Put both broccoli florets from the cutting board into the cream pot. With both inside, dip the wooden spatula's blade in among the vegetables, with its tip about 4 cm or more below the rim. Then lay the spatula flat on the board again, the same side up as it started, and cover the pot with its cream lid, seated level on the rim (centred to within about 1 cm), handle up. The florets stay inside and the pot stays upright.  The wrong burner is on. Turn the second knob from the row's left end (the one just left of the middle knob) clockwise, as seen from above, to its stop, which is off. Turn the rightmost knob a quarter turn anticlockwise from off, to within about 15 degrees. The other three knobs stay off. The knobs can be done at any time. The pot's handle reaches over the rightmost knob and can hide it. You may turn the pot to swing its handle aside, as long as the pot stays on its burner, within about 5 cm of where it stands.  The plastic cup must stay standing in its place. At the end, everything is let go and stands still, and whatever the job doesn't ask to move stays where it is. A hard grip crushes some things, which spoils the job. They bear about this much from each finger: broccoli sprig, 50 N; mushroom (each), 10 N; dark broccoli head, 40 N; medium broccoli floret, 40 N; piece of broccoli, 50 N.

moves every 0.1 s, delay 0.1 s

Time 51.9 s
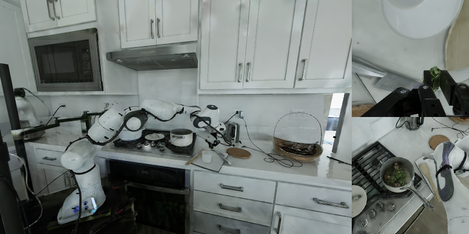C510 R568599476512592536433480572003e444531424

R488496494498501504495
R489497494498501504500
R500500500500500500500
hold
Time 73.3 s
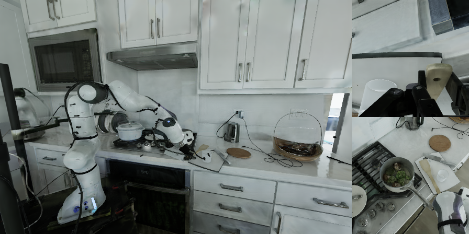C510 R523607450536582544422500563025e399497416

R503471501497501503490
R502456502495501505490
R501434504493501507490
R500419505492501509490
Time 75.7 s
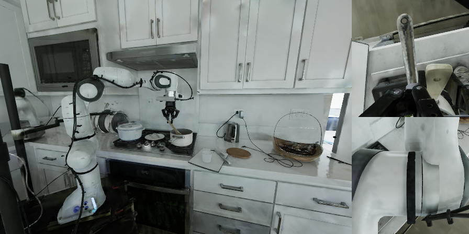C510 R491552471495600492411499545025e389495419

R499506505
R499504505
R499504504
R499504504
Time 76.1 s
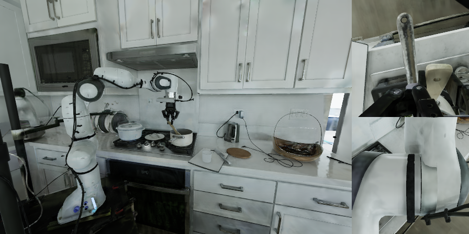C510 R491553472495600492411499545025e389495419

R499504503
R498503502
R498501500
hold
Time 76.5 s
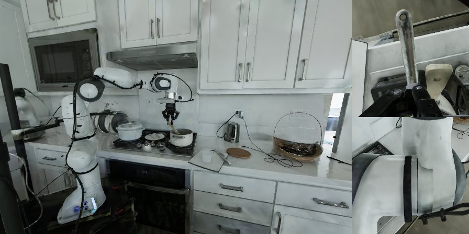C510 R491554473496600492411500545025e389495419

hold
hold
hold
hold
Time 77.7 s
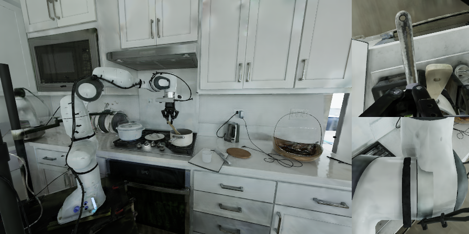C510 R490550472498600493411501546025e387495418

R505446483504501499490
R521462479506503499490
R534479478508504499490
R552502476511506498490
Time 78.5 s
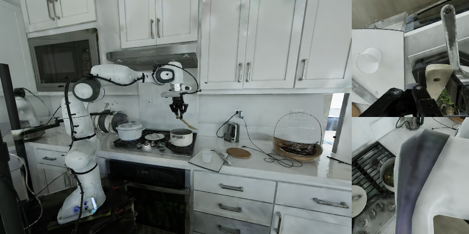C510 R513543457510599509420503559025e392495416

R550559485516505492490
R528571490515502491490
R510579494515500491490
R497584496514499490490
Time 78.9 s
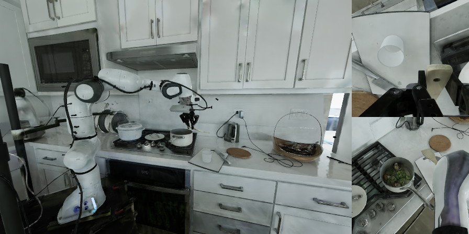C510 R528562452520595523423501564025e396496415

R488585496514499490490
R485582494513499490490
R485578493513499490490
R488569494510499491490
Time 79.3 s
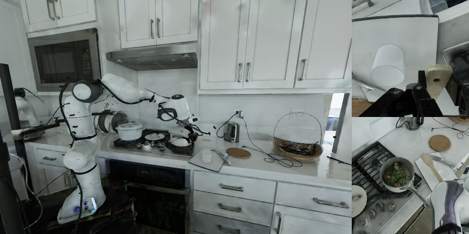C510 R526589451529589536424499564025e395496415

R492561496508498492490
R497555499506498494490
R502552503505498495490
R505544504503498496490
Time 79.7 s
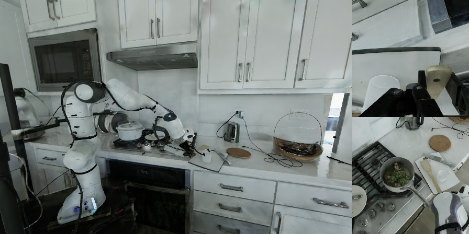C510 R522609449535583543424499565025e399497416

R507537506502498497490
R508527507501498497490
R508520508501498498490
R508511508
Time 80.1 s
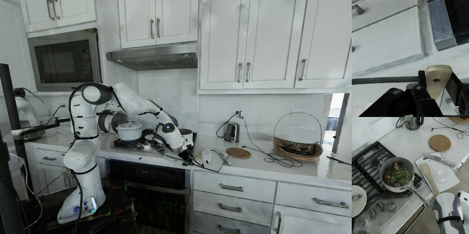C510 R522617448536583543424499564025e404499417

R508506508
R508503508
R508503508
R509502506501499499525
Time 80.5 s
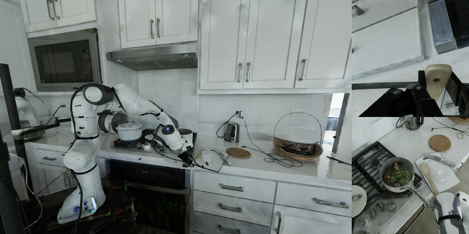C510 R522618449536583543423500564025e405499418

R508501504501499499525
R506501502500500499525
R503499501500500499517
R501498500500500500507
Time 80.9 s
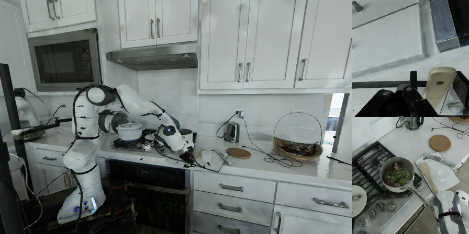C510 R524619450536582544423500563051e407500418

R500497499
R499498499
R498499499
R498499499
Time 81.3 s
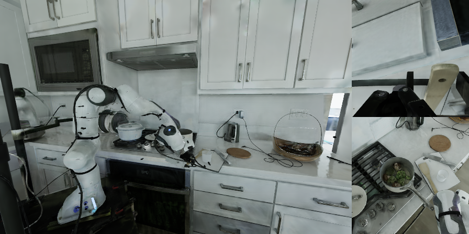C510 R525619450536582544422500563050e407500418

R498499499
R498499499
R498499499
R498499499
R498499499
R498499499
R498499499
R498499499
R498499499
R498499499
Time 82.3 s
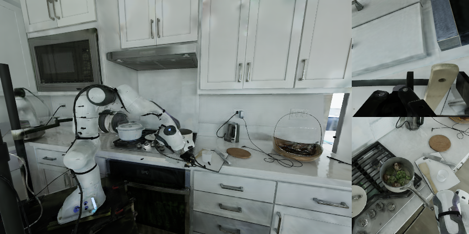C510 R525618450536582544423500563050e407500418

R498500499
R498500500
R497501500
R497501500
R498500500
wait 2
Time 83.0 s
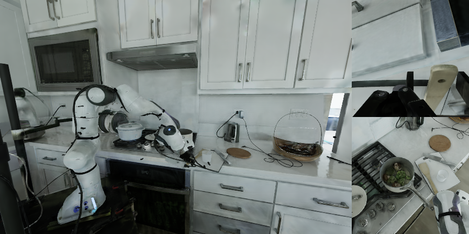C510 R524618450536582544423500563050e406500418

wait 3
R498495499
R496489496
R492473491500499500500
R488458486500498499500
R489439486498490499500
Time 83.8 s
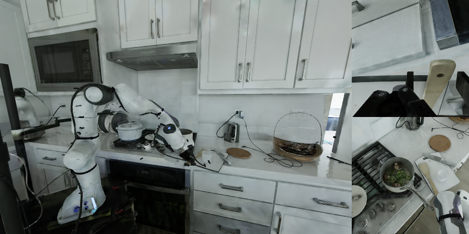C510 R523614448535583544422500562050e402498416

R490425487496483499500
R494418491494477498500
R500415495493473498500
R500422507492470497500
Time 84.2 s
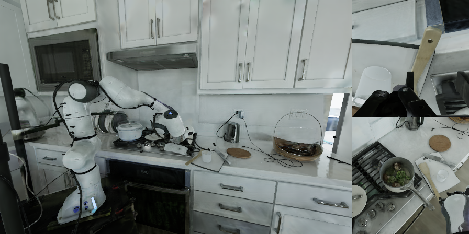C510 R519591444526585546410504544050e392495412

R499430517491467497500
R493447535491464497506
R487460549491463497506
R481476564491464497500
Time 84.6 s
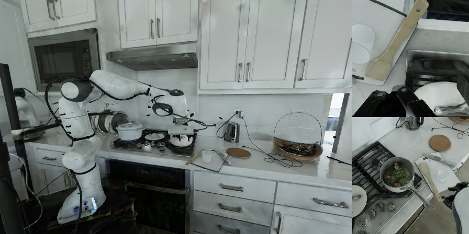C510 R513572450512589544401508512056e387494412

R477487573491465497500
R474494577492467497500
R472498577492468497500
R472499577493468497500
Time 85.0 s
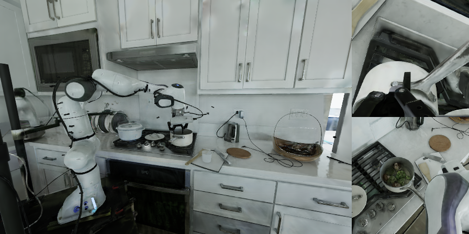C510 R502569470500593537403509478056e387494414

R473500577493468497500
R474500578493468497500
R474500579493468498500
R474500580494468498500
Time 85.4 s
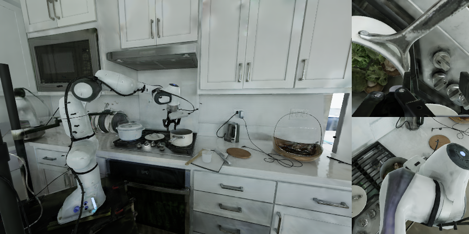C510 R489569491492596527414507449056e388495418

R474500582494469499500
R474501583494469499500
R473502585495470499500
R471505588496473500500
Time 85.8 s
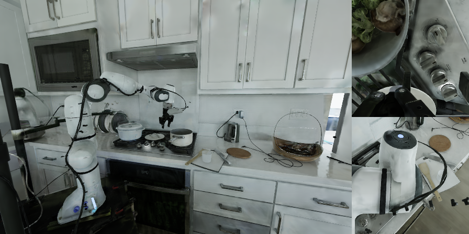C510 R477569511488598515432503426056e393497425

R469508591496475500500
R467512593498481501500
R464516595499487501500
R467517587501493502500
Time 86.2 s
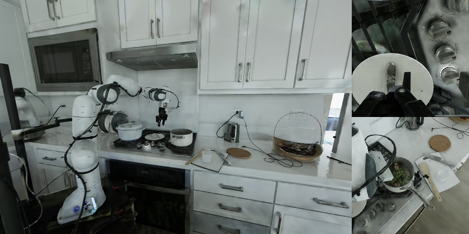C510 R464571534487599508449500414056e398500435

R471517578501497502500
R481513561502499502500
R490510549503499502500
R497505535503500502500
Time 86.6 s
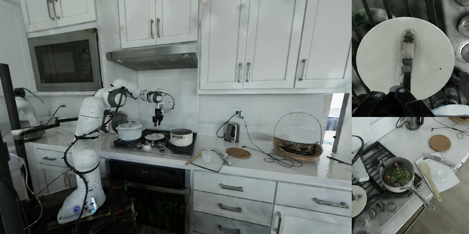C510 R455576549486599505452498412056e402504442

R502503527503500502500
R503501521503500501500
R502501519503499501500
R500501518503499501500
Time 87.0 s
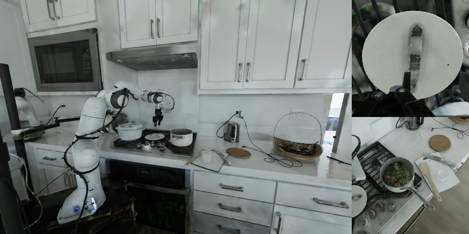C510 R455576552486599506451498413056e404506445

R500502518503499502500
R500502516
R500502513
R499501508
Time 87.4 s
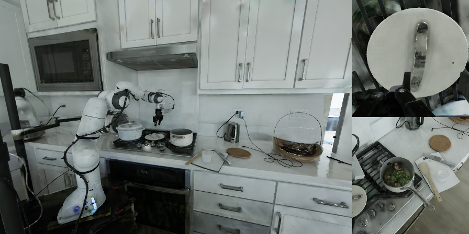C510 R455576555485599507452499412056e405507446

R499500505
R498498502
R498498500
R498498499
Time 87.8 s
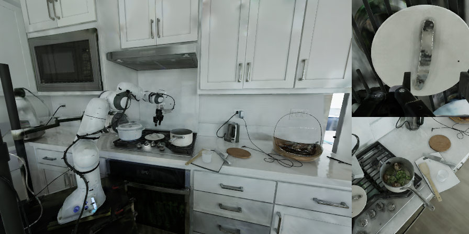C510 R455576557484598508452500412056e406508447

R499499498
R499500497
R499500497
R499500497
R500500497
R500500497
R500500497
R500500497
R500500497
R499501497
R500501497
R500501498
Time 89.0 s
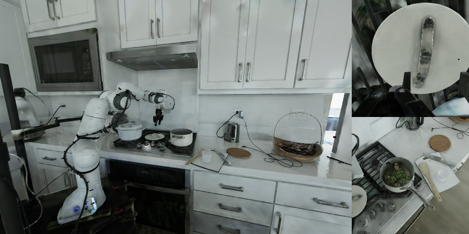C510 R455576556484598508452500412056e406508447

hold
hold
hold
hold
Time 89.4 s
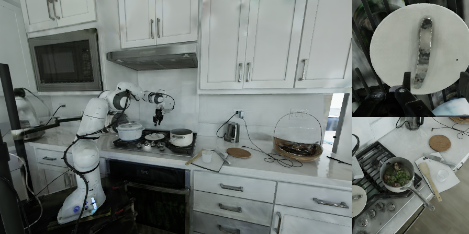C510 R455576556484598508452500412056e405507447

hold
R498506502500501499500
R495512504
R488528509500503499500
R481541513500505500500
R478547514499506500500
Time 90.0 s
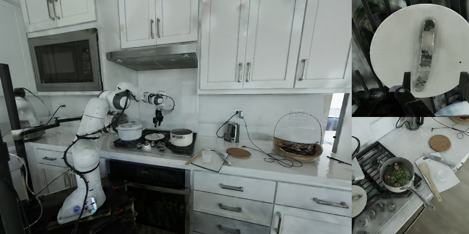C510 R454582557485598509451501413056e405507447

R477547514499506500500
R482542512499505500500
R487538511499504500500
R492532509
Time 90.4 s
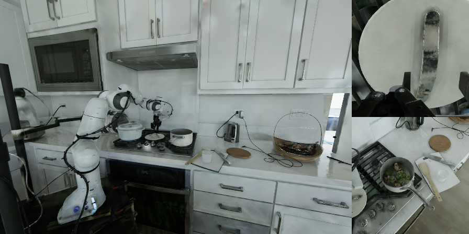C510 R448595559485598509448500415056e405508448

R494528509
R496518509
R497510508
R498505508500501499460
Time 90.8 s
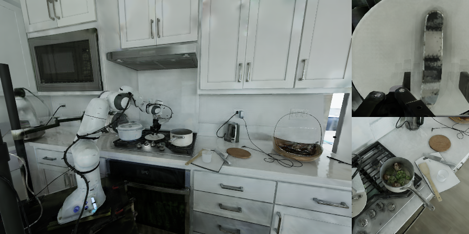C510 R447601559484598509447500415056e405508449

R498502508500501499460
R498502508500501499460
R497502507499501499460
R498502507499501499468
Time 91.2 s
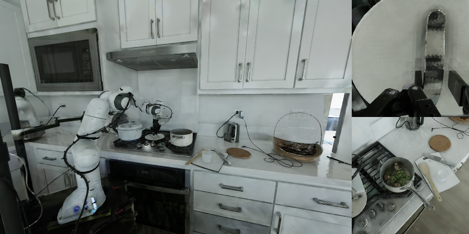C510 R447601560485598510447500415023e405508449

R499503505499500500478
R500497503499500500480
R500490502500500500480
R500475500500500500480
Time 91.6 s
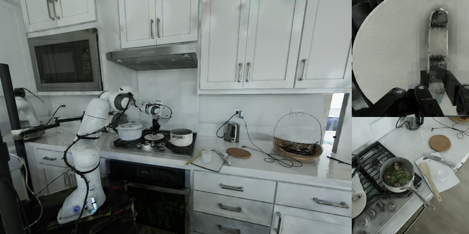C510 R446601561486598510446500416021e405508449

R499460498
R499455496
R499453494
R500463493
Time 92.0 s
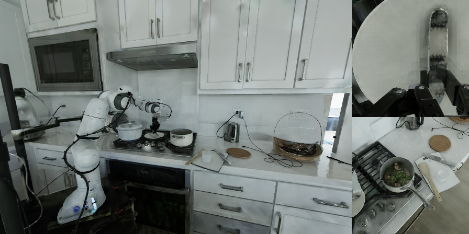C510 R446595561486599510446501416021e404508448

R500473494
R500482495
R500485496
R500486496
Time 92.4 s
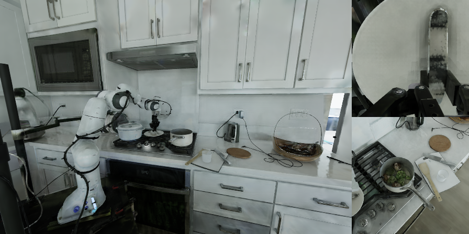C510 R445592561487599510447501415021e403507447

R501486496
R501487497
R500489498
R499493499
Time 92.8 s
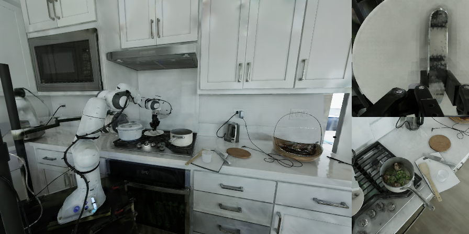C510 R446588560486599509446500416021e403506447

R498497500
R498501501
R499502501
R500502500
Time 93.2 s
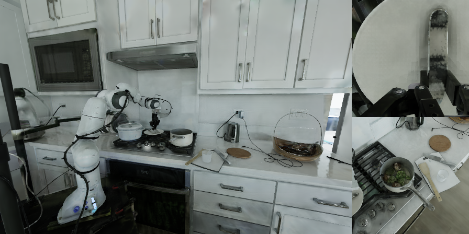C510 R446588560486599509446500416021e403506446

R500502500
R500502500
R500502500
R500502500
R500502500
R500502500
R500502500
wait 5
R504497499
R508493497500501500490
R520483493500503500490
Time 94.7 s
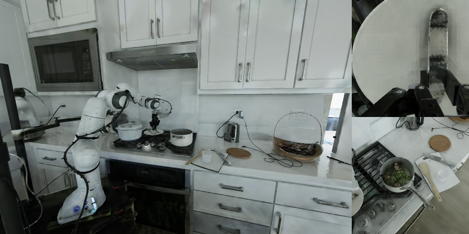C510 R446588559485598509446500416021e403506446

R530472489500505500490
R544457483500508500490
R554446479500510500490
R562443474500513500490
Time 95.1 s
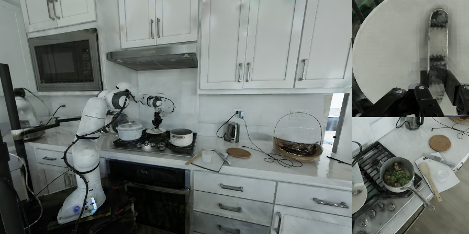C510 R457580555486599510441500419021e405506445

R566445470500514500490
R568457465500517501490
R569468462499518501490
R569481460499520501490
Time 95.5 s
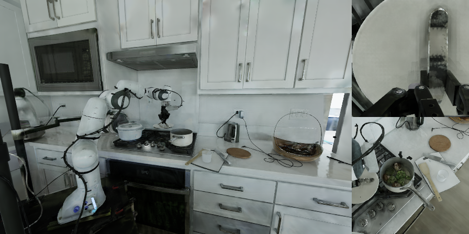C510 R477565543489599513430501428021e409507442

R570489459499520501490
R569493458500521502490
R569493457500521502490
R563494461500520502490
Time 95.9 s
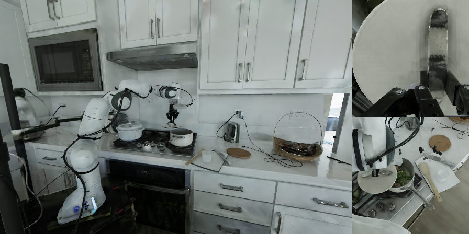C510 R500563526491599515417501445021e415509439

R557495466500518501490
R542504478500514501490
R529512488500510501490
R516518498499506501490
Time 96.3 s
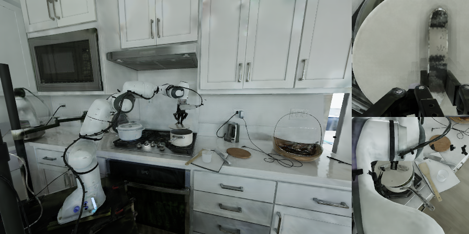C510 R512564516492598516411500455021e420512438

R509520504499504500490
R507518506500504499490
R506517506500504498490
R504516505500503498490
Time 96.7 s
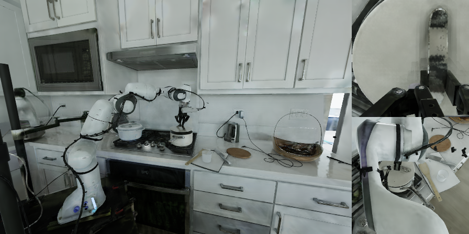C510 R513569517491598515410499456021e422513438

R503515503500503499490
R502514503500503499490
R502512502500503498490
R502509502500503498490
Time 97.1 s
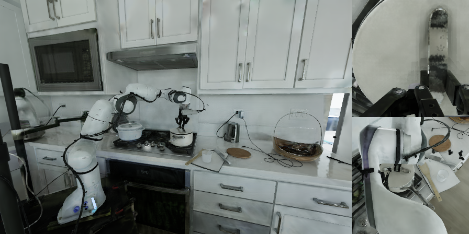C510 R514573517491598516410499456021e422513438

R502507502
R501506502
R501506502
R501506502
R501506502
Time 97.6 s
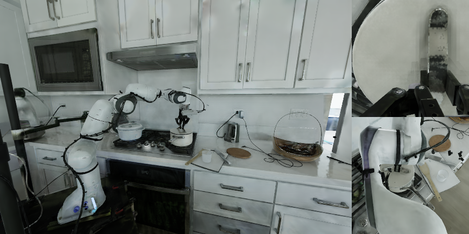C510 R514573517491598516410499457021e422513438

R501506502
R501506501
R501506501
R501506501
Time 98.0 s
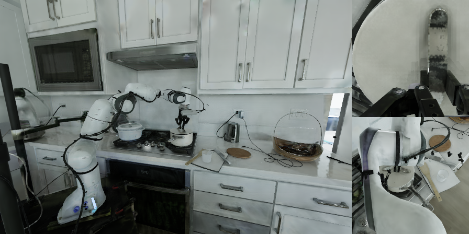C510 R514573517493598516409500458021e421512437

R501506501
R501506501
R501506501499500500540
R501505501499500500540
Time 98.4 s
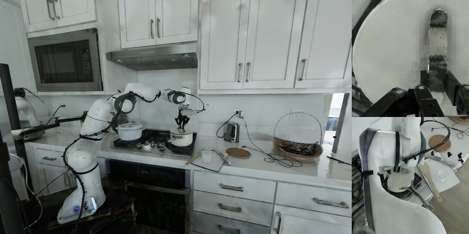C510 R514573518493598516409501459021e421512437

R501506501499500500539
R500503499499499501529
R502494497499499501520
R503486496499499500511
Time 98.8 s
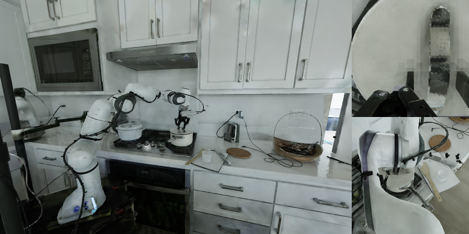C510 R514575518493598516409500459059e421512438

R501469493499499500529
R498454490499499501527
R483438482499499501524
R470429476499499501515
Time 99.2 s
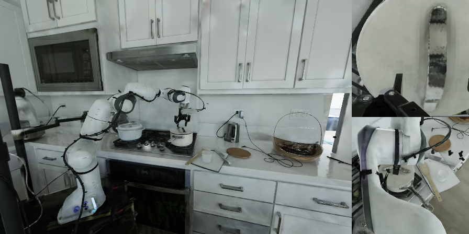C510 R514567517494598516409501459082e419511437

R461431473499499501505
R457437473
R464454478
R470471482
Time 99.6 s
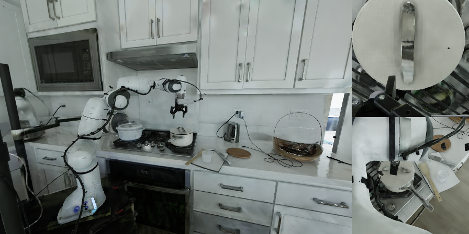C510 R504546511496599516409503458087e413506433

R480487487499500503500
R486496490499500504500
R490500493500500504500
R491500493500499504500
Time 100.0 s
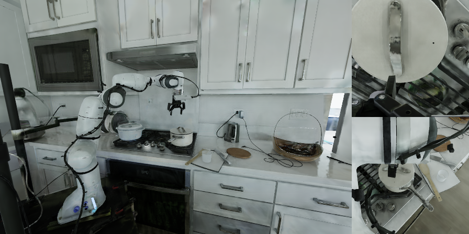C510 R502545510495599516409502459087e410504432

R492498494500499503500
R492497494
R493496496
R494496497
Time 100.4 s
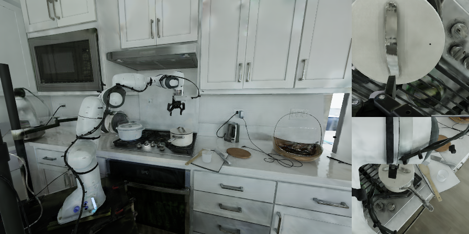C510 R501545508493599516409500459087e410504432

R496498498
hold
hold
hold
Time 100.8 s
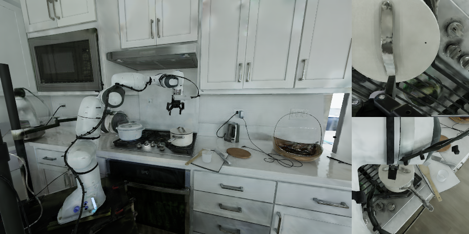C510 R499544508493599516409500459087e409503431

hold
hold
hold
hold
